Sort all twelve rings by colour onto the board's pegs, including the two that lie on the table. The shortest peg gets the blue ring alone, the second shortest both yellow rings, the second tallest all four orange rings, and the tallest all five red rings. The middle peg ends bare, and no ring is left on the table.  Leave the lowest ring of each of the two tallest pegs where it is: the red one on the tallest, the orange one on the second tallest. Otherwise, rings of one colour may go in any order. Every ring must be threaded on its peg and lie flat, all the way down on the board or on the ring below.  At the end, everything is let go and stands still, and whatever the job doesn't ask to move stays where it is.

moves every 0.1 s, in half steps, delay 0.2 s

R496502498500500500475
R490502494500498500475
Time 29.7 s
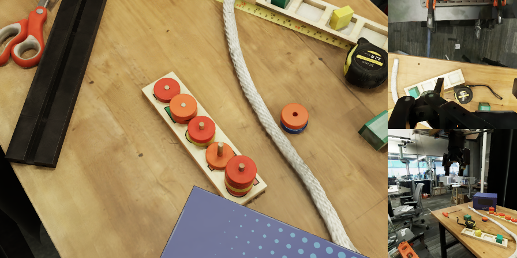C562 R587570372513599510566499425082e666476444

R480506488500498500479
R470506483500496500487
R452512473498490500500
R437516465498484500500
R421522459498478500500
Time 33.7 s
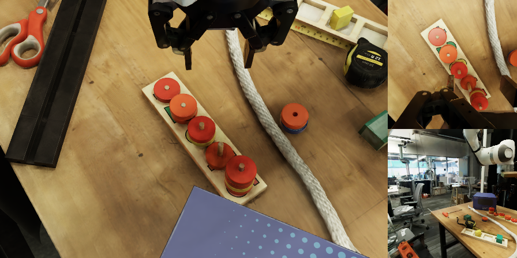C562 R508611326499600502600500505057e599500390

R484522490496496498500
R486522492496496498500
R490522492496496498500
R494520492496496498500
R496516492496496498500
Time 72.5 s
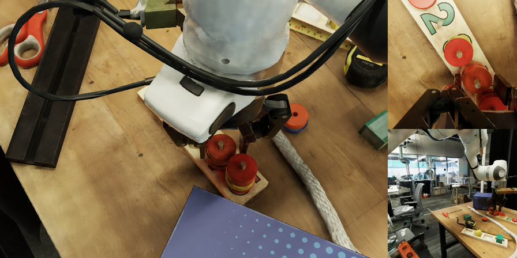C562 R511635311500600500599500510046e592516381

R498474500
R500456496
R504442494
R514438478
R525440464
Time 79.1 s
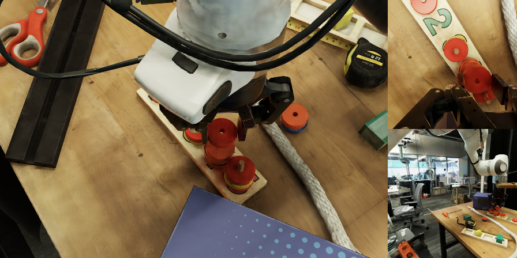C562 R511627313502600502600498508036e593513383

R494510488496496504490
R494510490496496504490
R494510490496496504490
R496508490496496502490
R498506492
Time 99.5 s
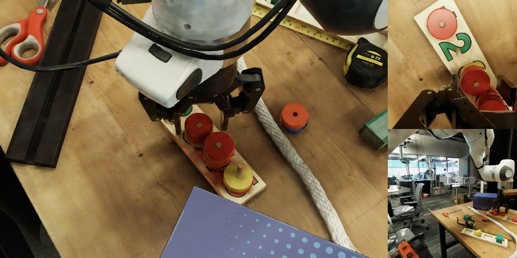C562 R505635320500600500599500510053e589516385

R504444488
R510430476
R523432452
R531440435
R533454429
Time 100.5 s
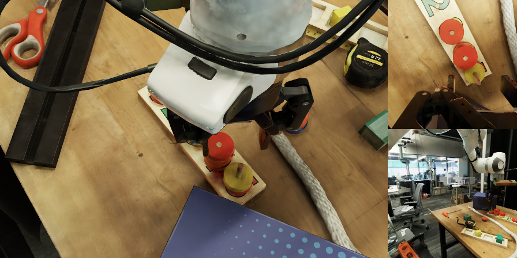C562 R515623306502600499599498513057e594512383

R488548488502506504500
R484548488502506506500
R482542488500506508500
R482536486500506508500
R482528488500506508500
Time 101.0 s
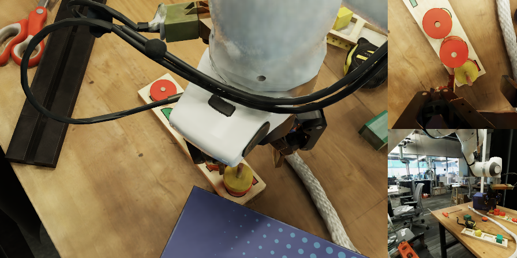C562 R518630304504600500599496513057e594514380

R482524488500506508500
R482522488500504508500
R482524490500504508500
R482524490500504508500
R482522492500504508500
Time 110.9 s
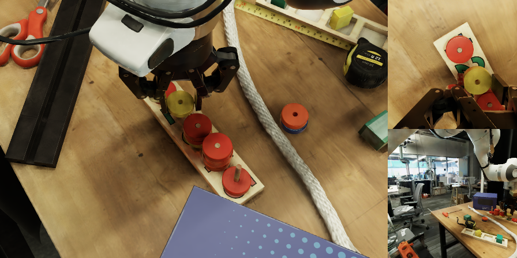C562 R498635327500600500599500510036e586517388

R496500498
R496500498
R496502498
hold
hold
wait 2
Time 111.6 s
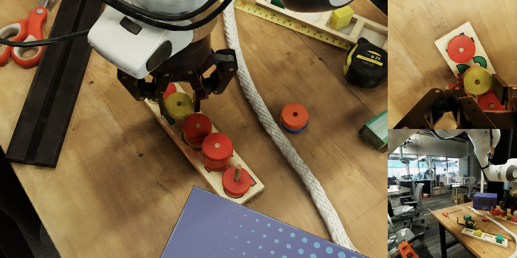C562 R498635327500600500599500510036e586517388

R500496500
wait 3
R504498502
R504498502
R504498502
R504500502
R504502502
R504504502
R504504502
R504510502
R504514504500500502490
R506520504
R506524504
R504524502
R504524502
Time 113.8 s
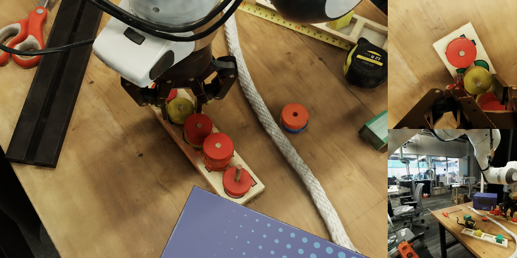C562 R498639327501600500599499510036e585519388

R502506502
R502506502
R502506502
R500504502
R500504500
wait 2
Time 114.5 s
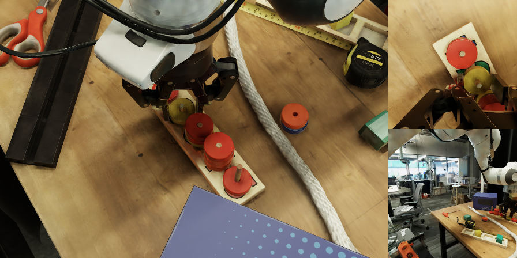C562 R499640327501600500599499510036e585519388

hold
R498498500500500502522
R500498500500500502522
R500492502500500500522
R502486502500500500515
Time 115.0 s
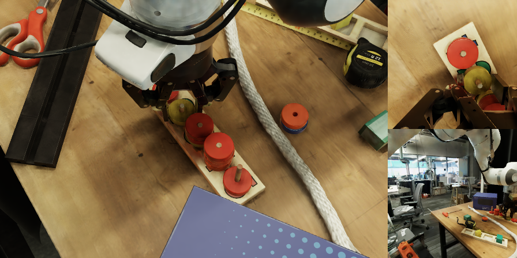C562 R498640327500600500599500510039e585519388

R502474502500500500507
R502462502
R504440496
R510422494
R528420474
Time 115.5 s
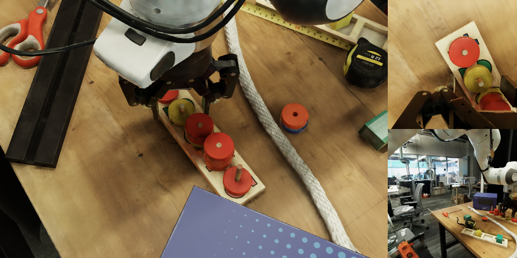C562 R498639327499600499599501510057e586519388

R545424459
R549440457
R553464451506500496500
R551482455506500496500
R547494459506500496500
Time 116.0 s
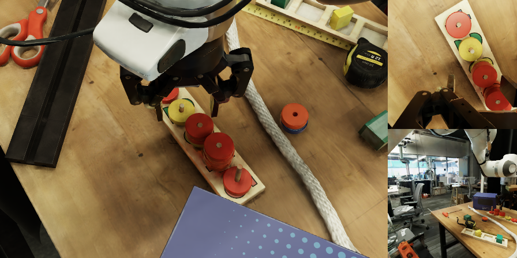C562 R500628320499600498599502510057e588514388

R534496473
R526504480
R520510488
R516516492
R514516494
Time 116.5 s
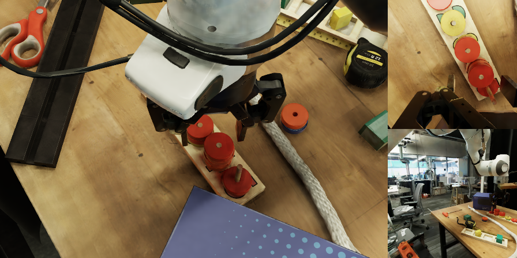C562 R508627311499600499599501511057e591514384

R510518496
R506516498
R504518500
R502516500
R500516502
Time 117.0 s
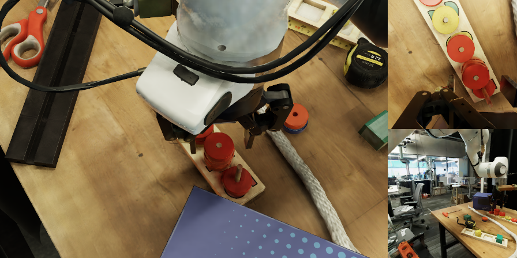C562 R510630311501600500599499510057e591515383

R498510500
R498506500
hold
hold
hold
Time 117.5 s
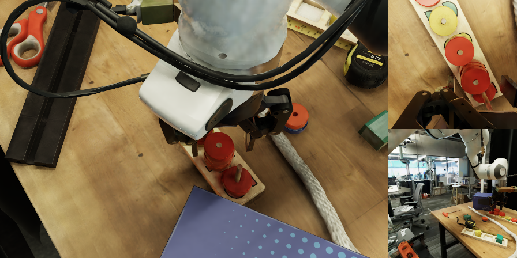C562 R511633311501600500599499510057e591516383

R498500500500500502460
R498500500500500502460
R498500500500500500460
R500500500500500500460
R500500500500500500463
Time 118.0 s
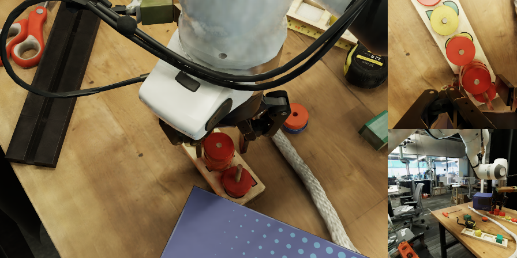C562 R510633311500600500599500510041e591516383

R500500500500500500465
R500500500500500500465
R500494502500500500465
R502488502
R504478506
R508466508
R510448504
R514432502
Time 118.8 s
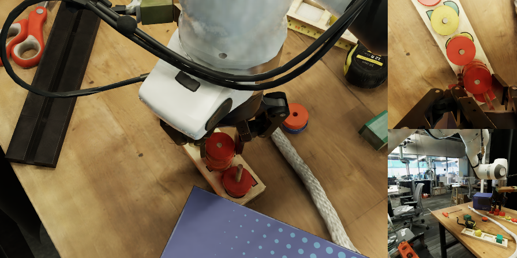C562 R510632311500600500599500510036e591515383

R524432484
R532440473
R535456467
R531478469
R524494474
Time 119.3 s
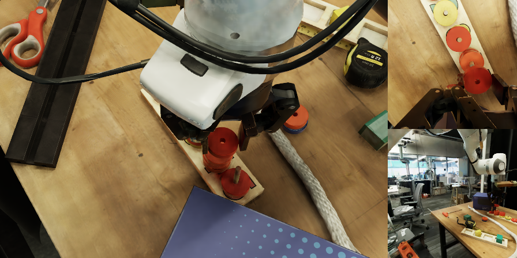C562 R511624307499600499599502510036e593512383

R518504480
R512506486
R506512490
R504514494
R502516496
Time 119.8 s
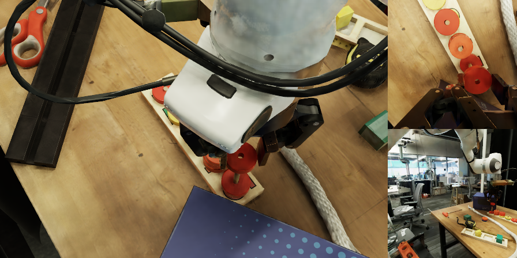C562 R516623303499600499599501511036e595512381

R500516496
R498514496
R496508496
R494504494
R494500492
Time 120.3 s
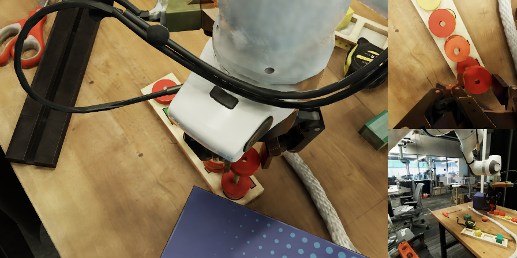C562 R517626303500600500599500510036e595513381

R494500492
R492500492
R494500492
R494500494
R496500496
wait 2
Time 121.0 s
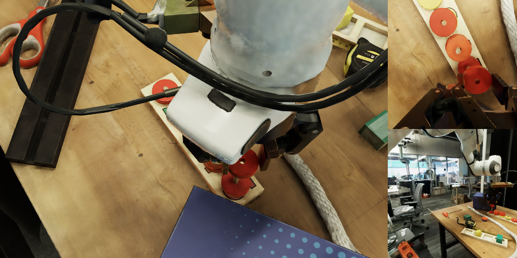C562 R516626303500600500599500510036e595513380

hold
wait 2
R498502500
R496506500
R496506500
R498504500
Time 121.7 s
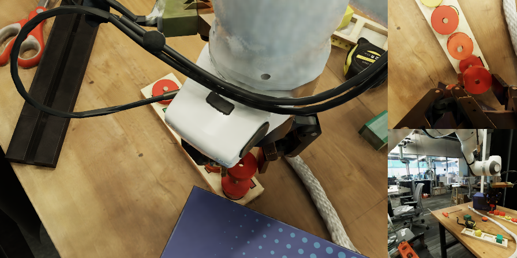C562 R516627302500600500599500510036e594514380

hold
hold
hold
hold
R500502502
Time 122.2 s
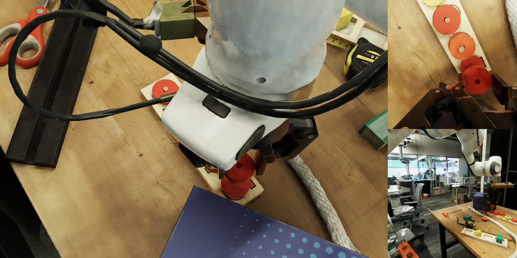C562 R515627302500600500599500510036e594515380

R500504502
R500504500
hold
hold
hold
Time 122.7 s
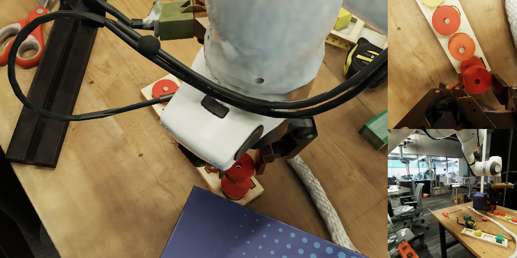C562 R516628302500600500599500510036e594515380

hold
R500504500
R502510502498500502490
R502516502
R502520502
R502522502
R500518502
R500520502
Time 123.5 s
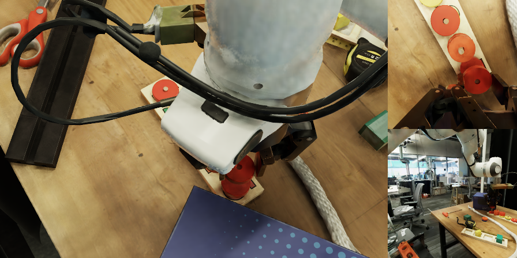C562 R516629302501600500599499510036e593516380

R502520502
R502520502
R502522502
R502520504
R504520504
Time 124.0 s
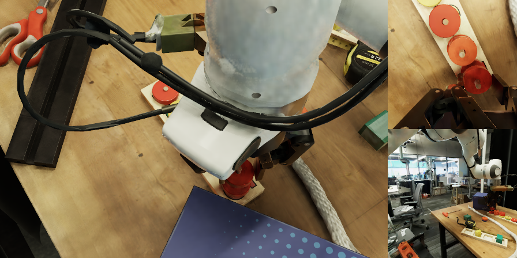C562 R516632302501600500599499510036e593517379

R504520504
R504518504
R502516504
R502514504
R502512504
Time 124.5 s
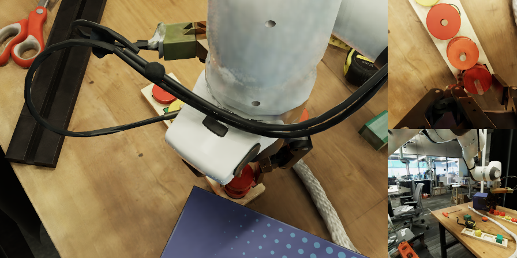C562 R516636302501600500599499510036e592519379

R504508504500500502490
R504506504
R502504504
R502504504
R502502504
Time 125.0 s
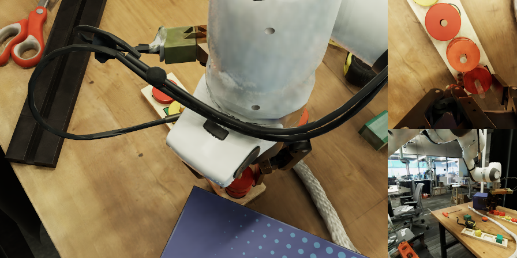C562 R516637303501600500599499510036e592519379

R502502502
hold
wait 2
R502500504
R502500504
R502500504
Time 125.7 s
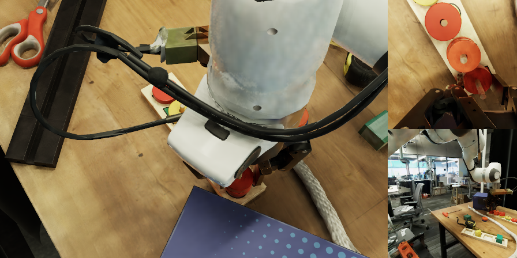C562 R516638303500600500599500510036e592519379

R502500504
R502500504
R502500504
R502498502502500498522
R502498502502500500522
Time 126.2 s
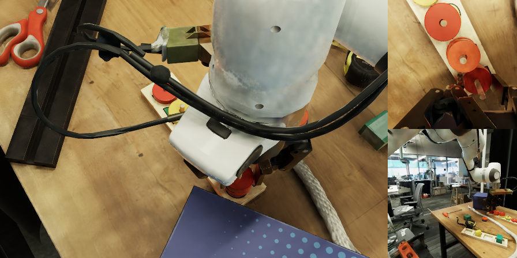C562 R516638303500600500599500510036e592519379

R502494502502500500522
R500486500500500500515
R498474498500500500507
R498462498
R500450498
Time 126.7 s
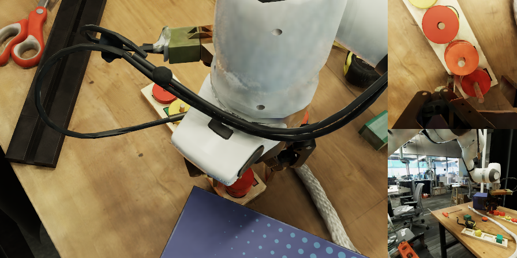C562 R517638303500600500599500510057e592519379

R502442500
R502436502
R502434502
R492442516
R479452530
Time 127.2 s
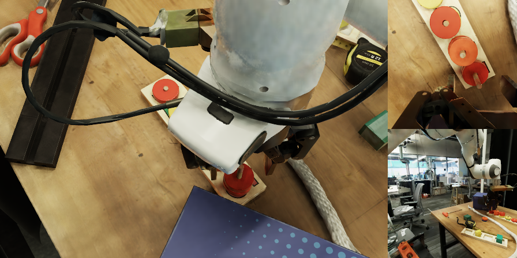C562 R516631303499600500599501510057e594515380

R463476551
R451496565
R455506557
R461516549498496496500
R467520535498494496500
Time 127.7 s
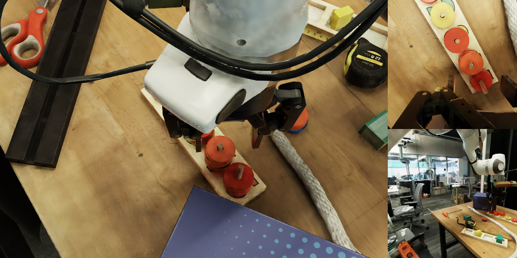C562 R511625310499600501600501508057e593512383

R472522524496494498500
R478520510496494498500
R480522502494494500500
R484524496494494500500
R484526496494494500500
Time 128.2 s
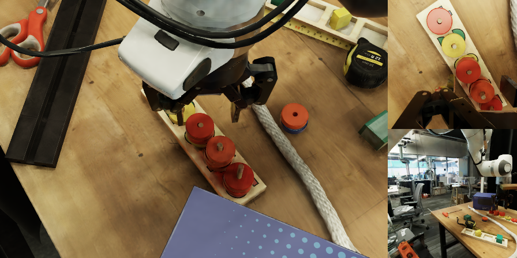C562 R506628319500600503600500507057e591512386

R486522494494494500500
R486520494494494500500
R486520492494494500500
R488518490494494500500
R488518488494494500500
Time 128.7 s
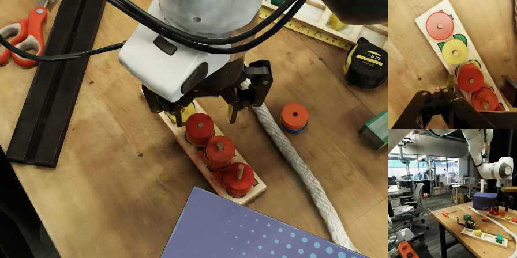C562 R506632321500600503600500508057e590514386

R490516488494496500500
R488512488494496500500
R488508486494496500500
R488506486494496500500
R488504486494496500500
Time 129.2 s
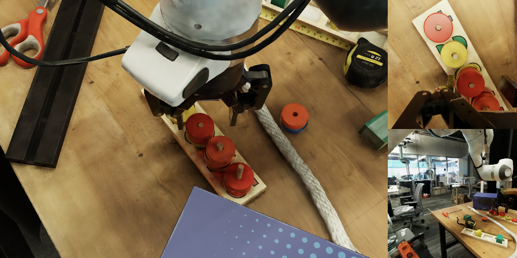C562 R506635321500600503600499508057e589515386

R488504486494496500500
R488504486494496500500
R488504488494496500500
R490502488
R492500490
R496500490
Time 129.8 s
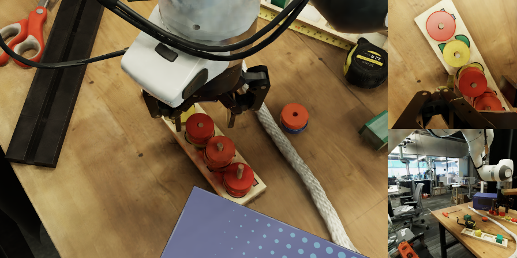C562 R505635320500600501600500509057e589515386

R498500494
hold
hold
hold
hold
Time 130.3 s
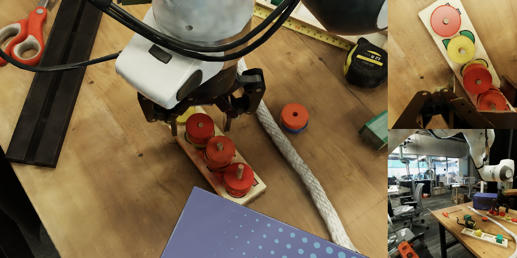C562 R504635319500600499600500510057e588516386

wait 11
R502498500502500500460
R502498500502500500460
R500498500502500500460
R500498498500500500460
R500498498500500500463
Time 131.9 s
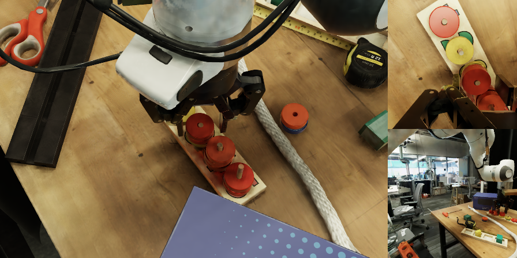C562 R505636319501600500600499510041e588516386

R500498498500500500465
R500498500500500500465
R500494500500500500465
R502488500
R504478504
R506468506
R510452502
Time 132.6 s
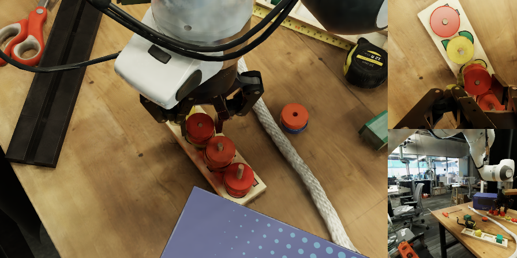C562 R505635319501600500600499510036e588516386

R514438496
R531432471
R543430445
R551448431
R549470431
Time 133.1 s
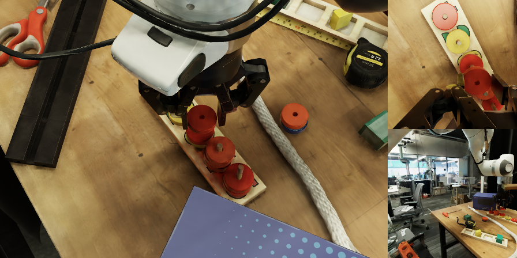C562 R506626317501600500599499511036e590513386

R539488443
R523500464
R512510478
R506518484
R506522486
